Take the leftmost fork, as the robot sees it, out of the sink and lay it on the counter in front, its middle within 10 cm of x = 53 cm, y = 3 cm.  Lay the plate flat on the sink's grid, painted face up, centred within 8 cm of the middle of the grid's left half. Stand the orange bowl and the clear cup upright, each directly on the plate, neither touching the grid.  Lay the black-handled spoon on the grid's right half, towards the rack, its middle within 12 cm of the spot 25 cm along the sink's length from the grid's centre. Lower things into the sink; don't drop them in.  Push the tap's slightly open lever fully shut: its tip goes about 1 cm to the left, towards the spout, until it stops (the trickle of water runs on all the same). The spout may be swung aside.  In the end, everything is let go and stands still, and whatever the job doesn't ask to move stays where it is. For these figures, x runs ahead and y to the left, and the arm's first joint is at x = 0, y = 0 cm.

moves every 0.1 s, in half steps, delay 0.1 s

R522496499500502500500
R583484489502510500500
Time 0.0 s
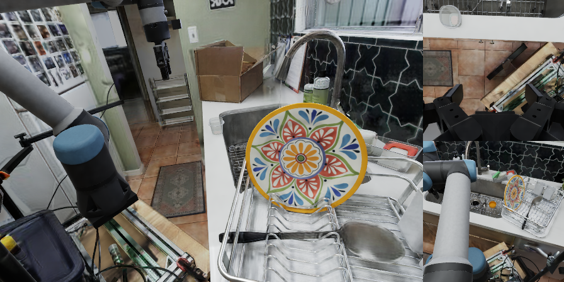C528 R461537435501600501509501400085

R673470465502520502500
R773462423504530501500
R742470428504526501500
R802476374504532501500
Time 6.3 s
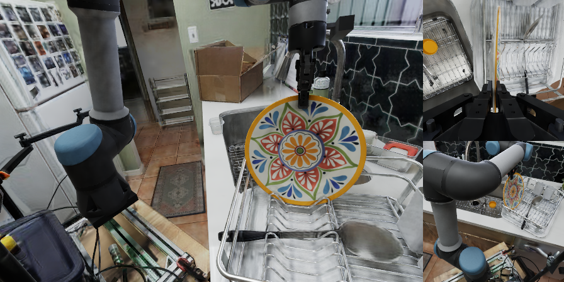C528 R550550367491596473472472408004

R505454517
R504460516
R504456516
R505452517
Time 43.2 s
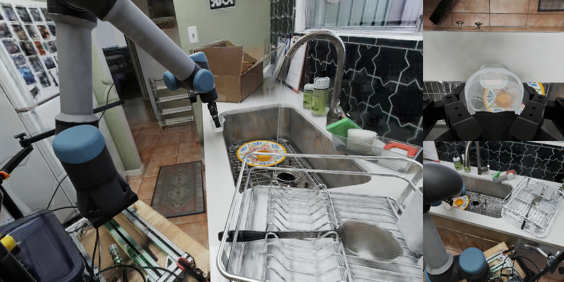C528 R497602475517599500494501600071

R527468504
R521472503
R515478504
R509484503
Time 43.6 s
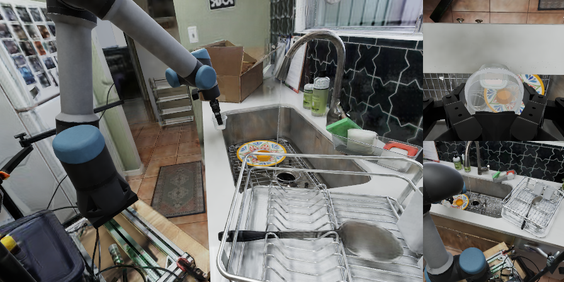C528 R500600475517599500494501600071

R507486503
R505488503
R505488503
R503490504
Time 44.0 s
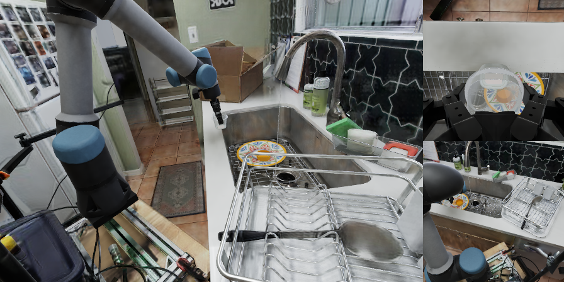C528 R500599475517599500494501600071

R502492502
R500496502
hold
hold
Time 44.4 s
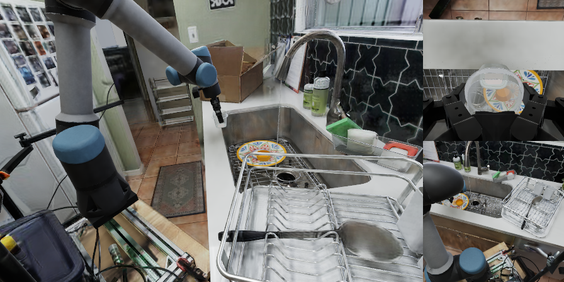C528 R501598476517598501494500600071

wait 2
R509506507
R534518525500502500490
R573540553500504500490
R614568583500506500490
R651602612500508500490
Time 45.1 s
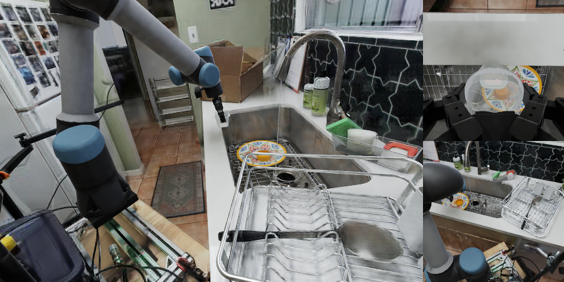C528 R505599479518598501495500600071

R676638630500510500490
R640620606498508500490
R645646609498510500490
R640668606498510502490
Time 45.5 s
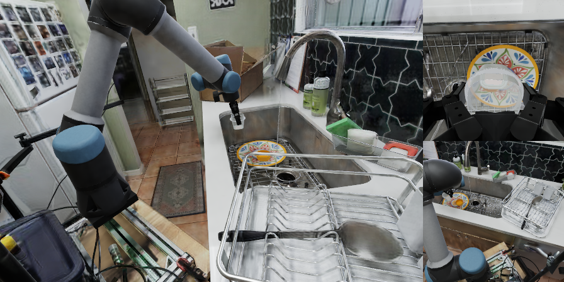C528 R524611492518598501498499600072

R638692606498510502490
R604658581498508502490
R590660573498506500490
R572644558498506500490
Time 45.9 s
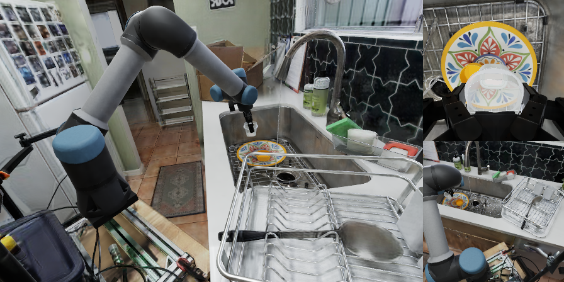C528 R540630505517598500502500600072

R553622544
R535590529
R519560517
R507536507
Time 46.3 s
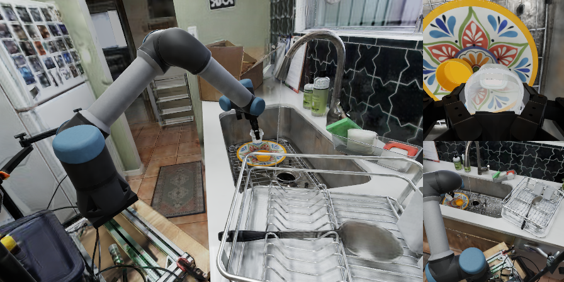C528 R548644511518598499504500600072

R501522504
R498516500
R496512501
R496510499
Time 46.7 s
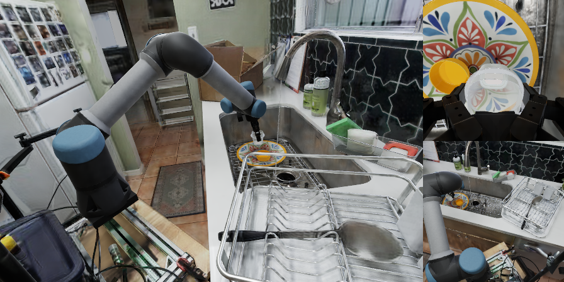C528 R548647511518598499505500600072

R496506499
R498504498
hold
hold
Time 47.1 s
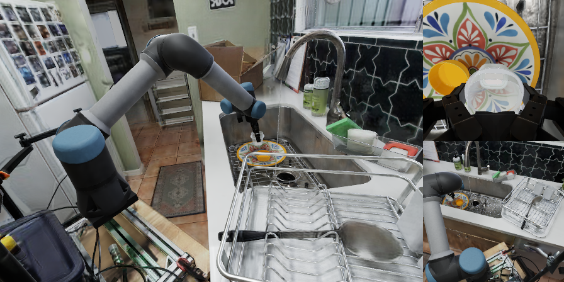C528 R548648511517598499505501600072

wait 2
R500510500
R502520500
R502532500
R502540500
R504542499
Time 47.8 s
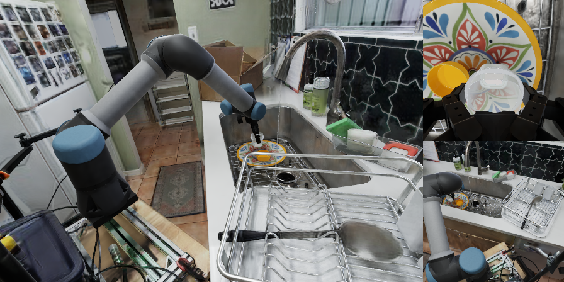C528 R548650511517599498505501600072

R504542499
R504538499
R506534501
R506524501
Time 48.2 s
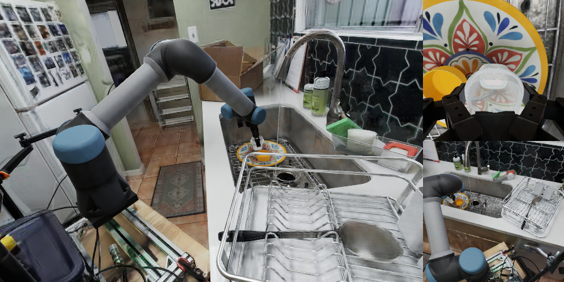C528 R548655511517599498505501600072

R506516501
R506508501502500500514
R506502501502500500513
R504500499502500500513
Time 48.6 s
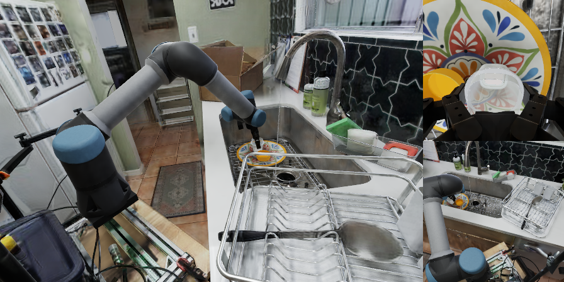C528 R548658511517599499505501600072

R502500500502500500513
R502500498500500500511
hold
hold
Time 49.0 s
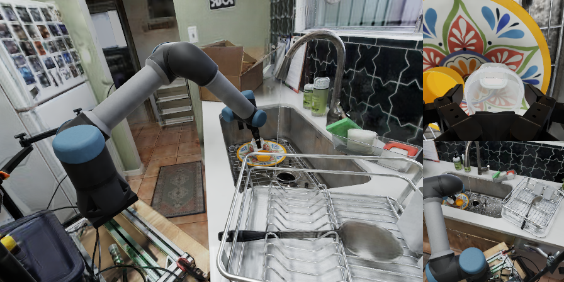C528 R548658511517599499505500600085

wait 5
R498488500
R496478501
R496466503
R496458503
R497452505
R497450505
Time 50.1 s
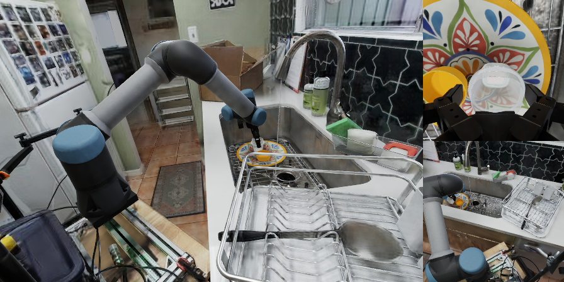C528 R548656510517599498505501600085

R497448505
R497448507
R499458506
R499468506
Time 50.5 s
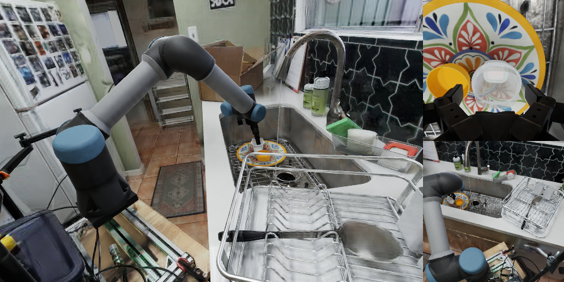C528 R547651510517599498505501600085

R501478506
R501484504
R501488504
R501490504
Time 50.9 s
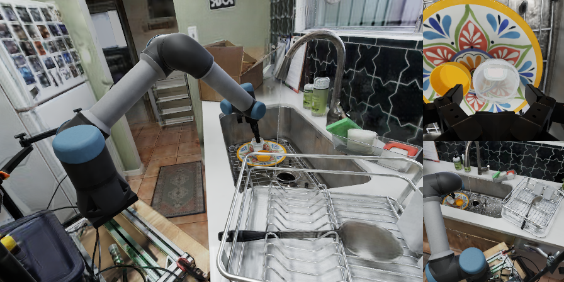C528 R547649510517599498505501600085

R501490504
R501494504
R501496504
hold
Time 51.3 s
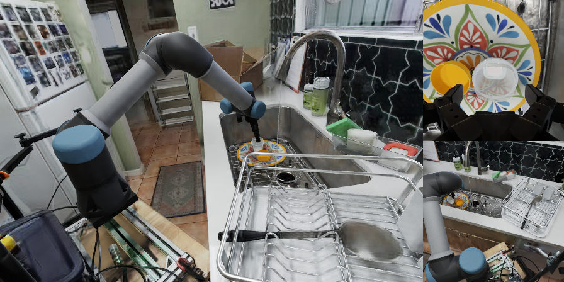C528 R547647511517599499505500600085

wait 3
R501500484502504502500
R502496437505516509500
R500490372511532521500
R488482304519550531500
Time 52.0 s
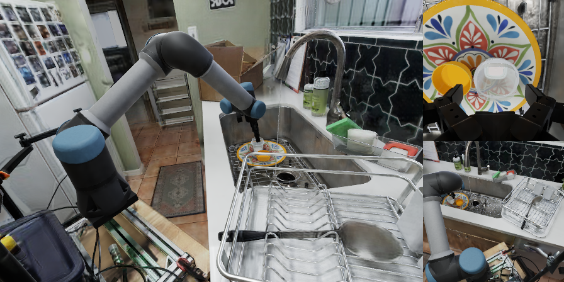C528 R547647509516599499507500600085

R468474254525564541500
R468478296521554533500
R447472288524560537500
R432468298526562536500
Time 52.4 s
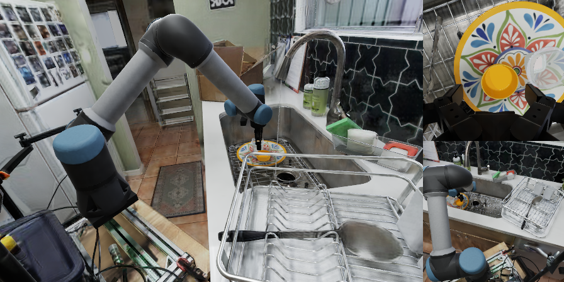C528 R545645484503600506529494596085

R422466310526560534500
R427468345523552529500
R445478395515536520500
R466486437510522511500
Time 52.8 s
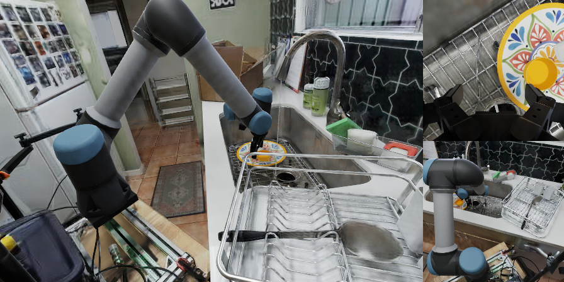C528 R537641462491598516552490585085

R481494467505512505500
R491498483503506504500
R495500491
R497500494
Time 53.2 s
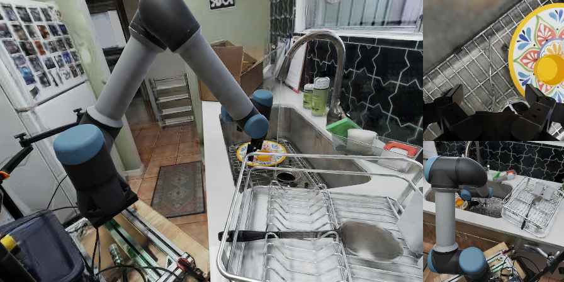C528 R534639457489597520558490581085

R497500496
hold
hold
hold
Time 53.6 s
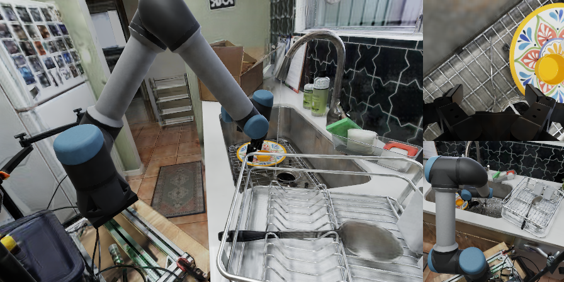C528 R534639456489597520558490581085

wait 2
R497510505498500500460
R493520509498500500460
R488530512496498503460
R484540517
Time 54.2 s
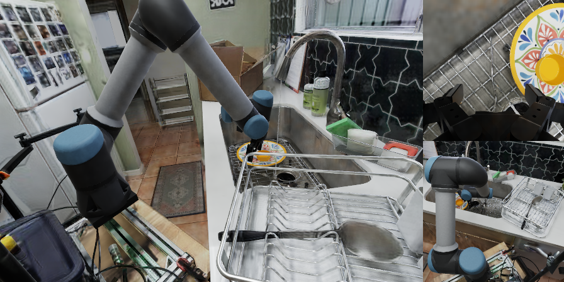C528 R533640456488597520558490581078

R482544517494498503460
R483546519494498503464
R483548519492498503476
R483548519492498503476
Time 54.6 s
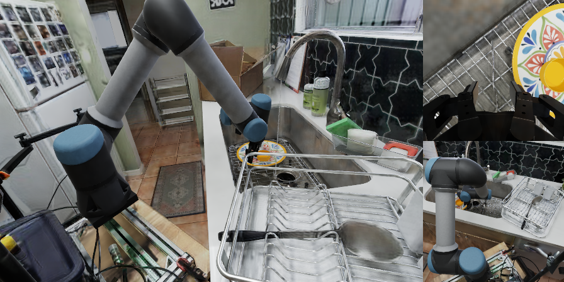C528 R531644458487597518558493581038

R483548519493498505489
R483548519493498505500
R483548519495498505500
R480550517495498505500
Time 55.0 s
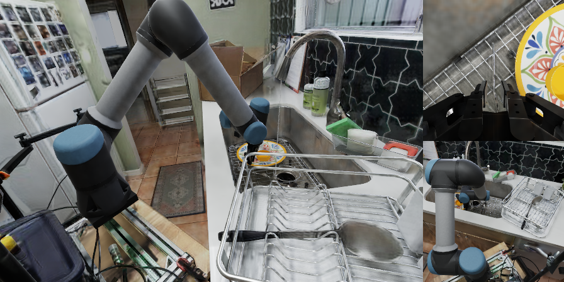C528 R529649460485598515558496582021

R484540515
R486538512
R486538512496500503500
R488540512
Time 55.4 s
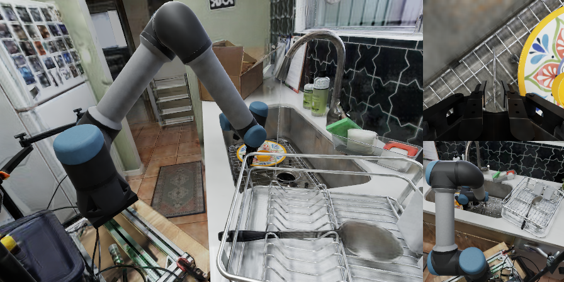C528 R527654462483598514557498582021

R488542512496500501500
R489542510
R491542509
R493542507
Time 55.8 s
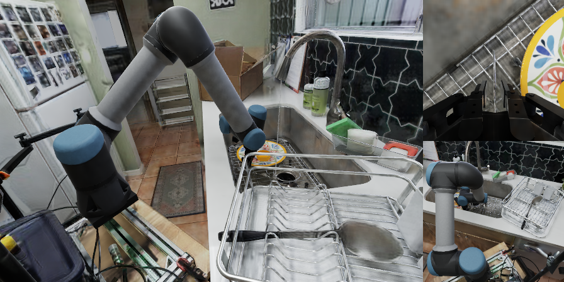C528 R526658463483598513558499582021

R493542507
R495534505
R497524505
R498516502
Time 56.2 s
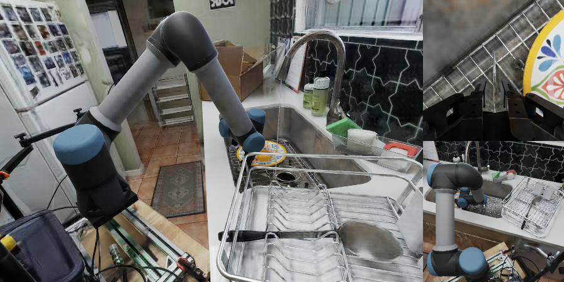C528 R525662464483598512558500582021

R498512502500498500479
R500508502500498500479
R500508502500498500479
R500506502
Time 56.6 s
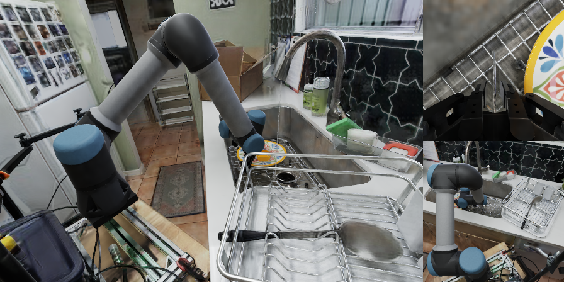C528 R525663464483598512557500582014

R500504502500500500493
R498504500
R498504498
R496504499
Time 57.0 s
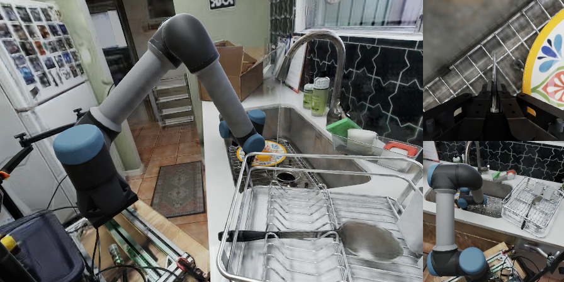C528 R525663464483598512557499582004

R496504499
R496504499
R496504499
R496504499
R497494496
R499486496
R505478495
R512472496
R518468497
R526466498
R530464497
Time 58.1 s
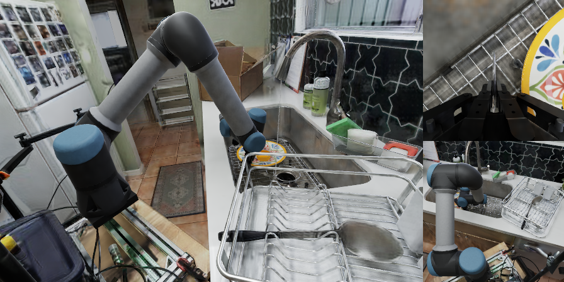C528 R526662464483598512557500582004

R534464497
R528470498
R522476499
R514482498
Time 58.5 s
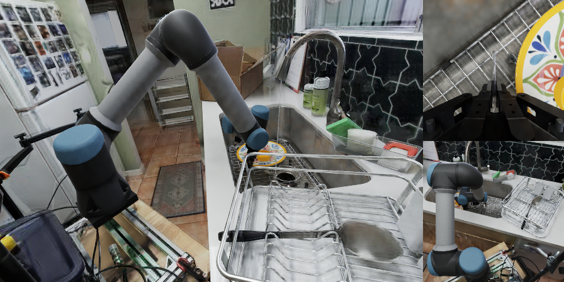C528 R529659464482598512557500582004

R510486498
R508488497
R508490497
R506492497
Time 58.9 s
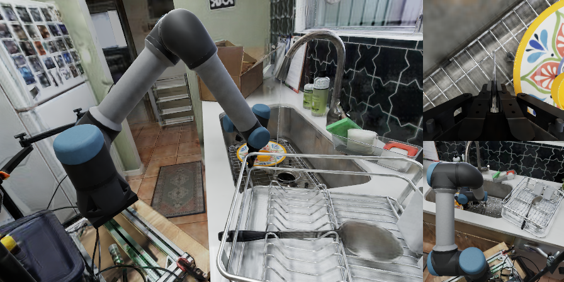C528 R530658464482598512557500582004

R504494499
R502496500
hold
hold
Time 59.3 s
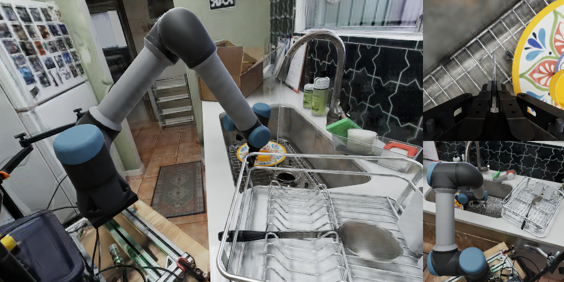C528 R531656464483598512557500582004

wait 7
R498498502
R495488507498506500496
R489470518498516502496
R482448529496526503496
R474424539496536503496
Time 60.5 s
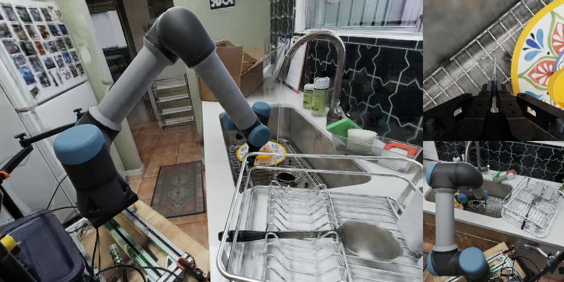C528 R530655465483598512559500580004

R463404550496546503496
R454386558497554505496
R443372564497562505496
R433362565497568507496
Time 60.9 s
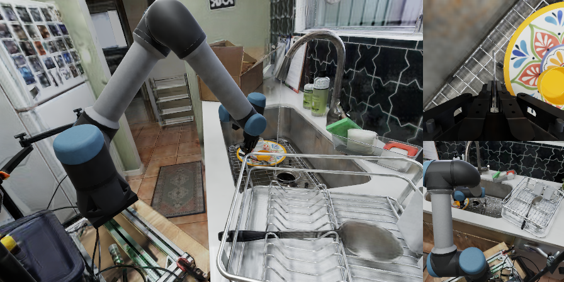C528 R527645470484598513573502569004

R425356566495572509496
R419354565495574509496
R413356562498574510496
R410360557498572510496
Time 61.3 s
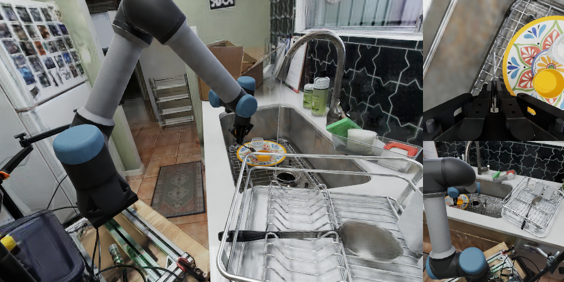C528 R519628478486598516589506544004

R407368551498570510496
R410378544498566510496
R415392538500560510496
R424408530500550510496
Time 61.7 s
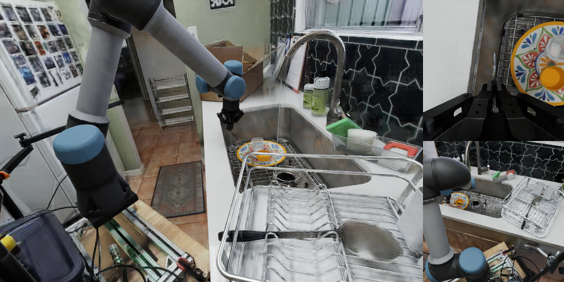C528 R508612484487597519598510516004

R437426524499540508496
R452446518499530506496
R467466511501520504496
R479480507500512502496
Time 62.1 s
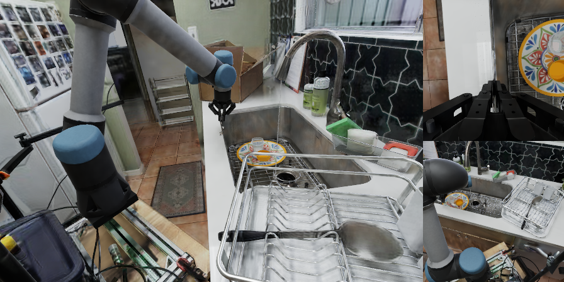C528 R501603487488597521599513498004

R486490504
R492494501
R494496501
R496496501
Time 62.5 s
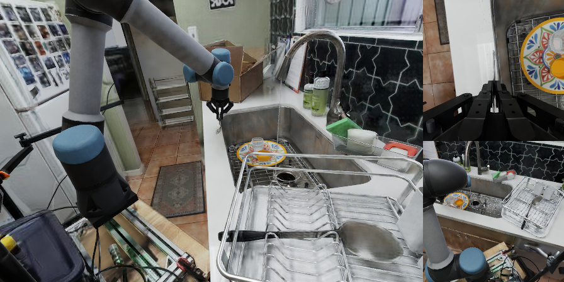C528 R499601487488597521599514494004

R496498501
hold
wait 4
R492504501500498516496
R484506500501498534496
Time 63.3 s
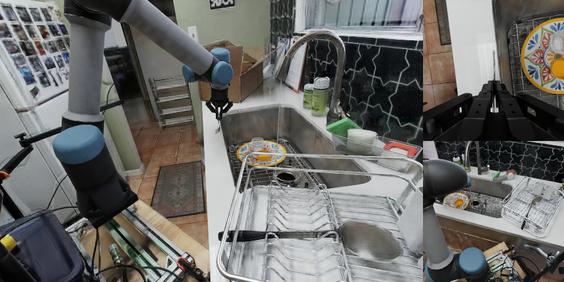C528 R499601488488597522599514494004

R476510500504500550496
R471512498503500560496
R469512497504500564496
R469512497504500564496
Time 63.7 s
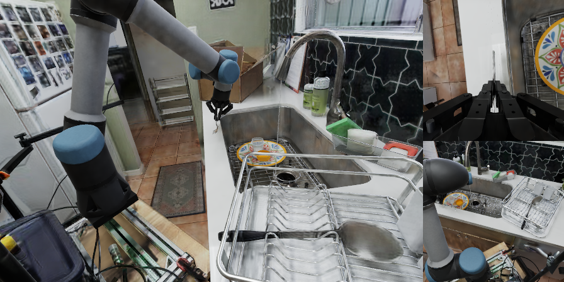C528 R496602488471593522595531495004

R473516498503500558496
R475518498502502552496
R482524499502502540496
R486528498500502528496
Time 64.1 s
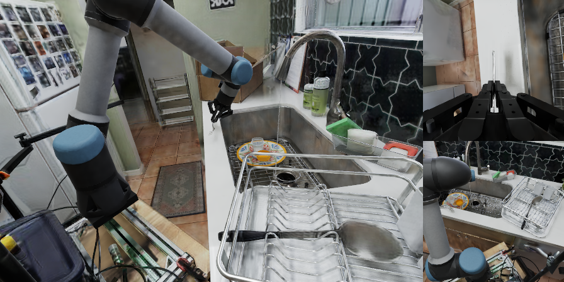C528 R492603488449583524585553496004

R490532498501500518496
R491536497500500510496
R496530499
R498522498
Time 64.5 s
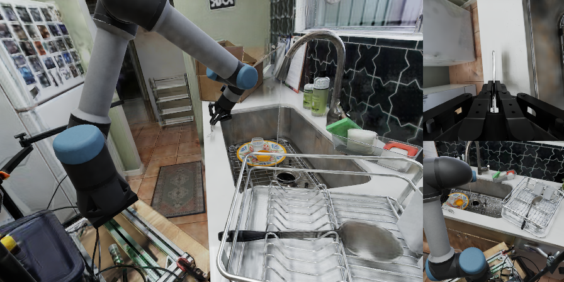C528 R490606488442578524579561496004

R500514498500500502514
R500510498500500502513
R500508498500500502513
R502508498500500502513
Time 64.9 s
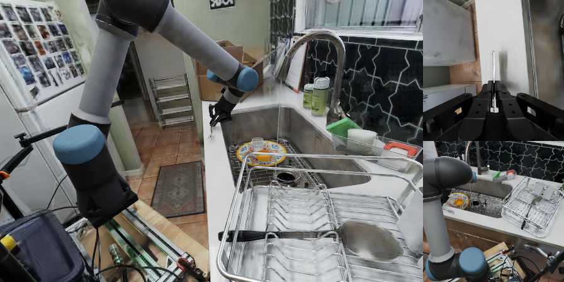C528 R490608488441577524579561496010

R502506498
R502504498
hold
hold
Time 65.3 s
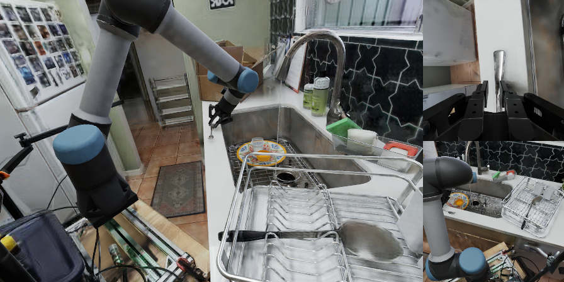C528 R489609487441577524578562496018

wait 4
R504488499
R506478497500498498500
R503468495504488489508
R503462493507478481508
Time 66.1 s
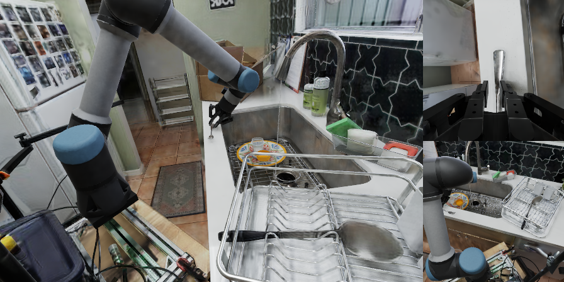C528 R490608487441577524578562496018

R499458492510468472508
R495456493513460466508
R491456493515456463500
R489456494514452461500
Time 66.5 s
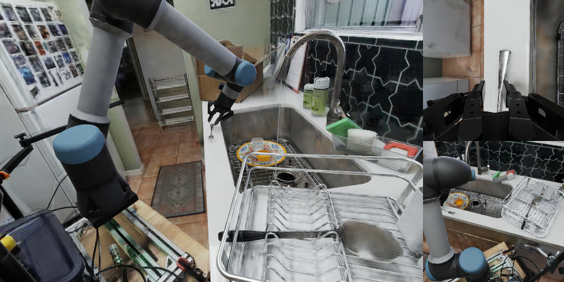C528 R490603486446581521584554507026

R489456494514452459500
R489456492514450459500
R489456492516450459500
R489456492516450459500
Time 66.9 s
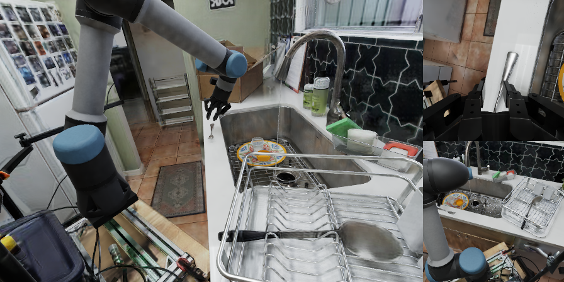C528 R490598486456588516588539527026

R489456494516450459500
R489458494516450459500
R489468496511462470500
R491478497507474479500
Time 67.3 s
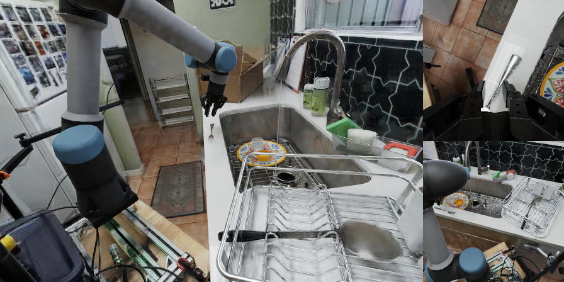C528 R489593485468594515585522547026

R493486497504484487500
R494492499501492494500
R496496499
R496496499
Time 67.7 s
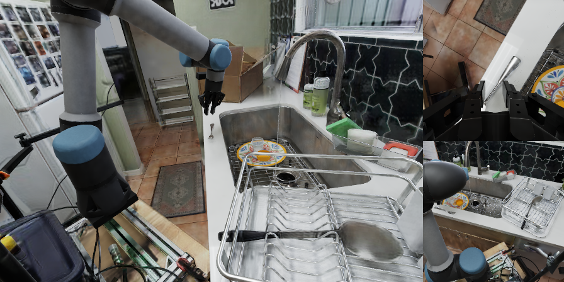C528 R488591484473595514582515555026

R496498499
hold
hold
hold
